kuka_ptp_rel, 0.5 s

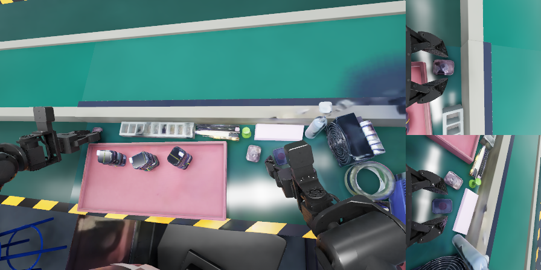R joints -21 -45 41 -115 -53 53 -11, 441 -110 34, 48 40 -78, 63 -78 0, 54. L joints 45 38 42 -115 65 55 12, 261 553 23, 49 15 -86, 31 -95 1, 53. Camera 295 -96 740, 15 32 -94, 41 -88 -23

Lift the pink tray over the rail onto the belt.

R: PTP_REL {A1 13.39, A2 8.72, A3 -1.81, A4 -11.27, A5 3.50, A6 -3.76, A7 -19.18}
R: GRIP(41.4)
L: PTP_REL {A1 7.13, A2 -7.47, A3 8.35, A4 -10.64, A5 1.41, A6 -0.09, A7 0.81}
L: GRIP(45.0)
